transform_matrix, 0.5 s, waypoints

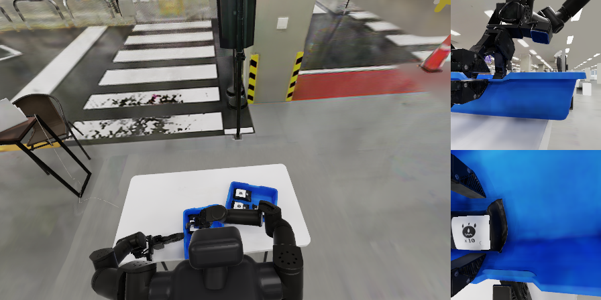R 372 140 33, 17 36 -91, -4 93 36, 84. L 314 209 75, 20 -98 0, 0 0 -100, 10. Camera -94 -43 1268, 66 -2 -75, -6 -100 -2
right matrix: -0.984 -0.043 0.175 0.372 0.024 0.931 0.364 0.140 -0.178 0.362 -0.915 0.033; gripper: 0.084
left matrix: -0.980 0.002 0.201 0.314 -0.201 -0.003 -0.980 0.209 -0.001 -1.000 0.003 0.075; gripper: 0.010

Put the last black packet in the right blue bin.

right matrix: -0.984 -0.045 0.173 0.370 0.021 0.932 0.361 0.144 -0.178 0.359 -0.916 0.021; gripper: 0.044
left matrix: -0.980 0.003 0.200 0.314 -0.200 -0.003 -0.980 0.209 -0.002 -1.000 0.004 0.076; gripper: 0.000
